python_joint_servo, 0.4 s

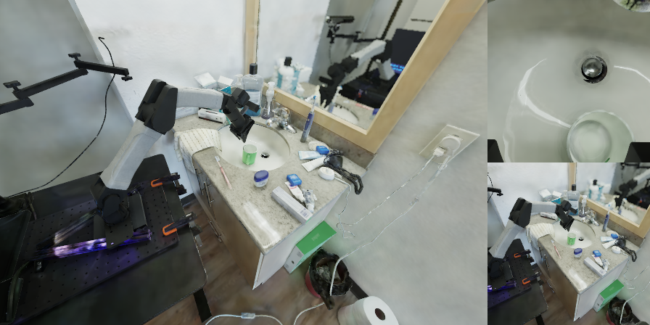R joints 15 142 120 -36 4 3, 553 143 2, 53 8 -84, 18 -98 2, 31. Camera 196 -449 518, 38 61 -70, 85 -52 1
arm.servo_j([0.267, 2.474, 2.100, -0.631, 0.065, 0.057])
arm.gripper.move(0.031)

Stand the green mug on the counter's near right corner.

arm.servo_j([0.261, 2.659, 2.307, -0.665, 0.058, 0.054])
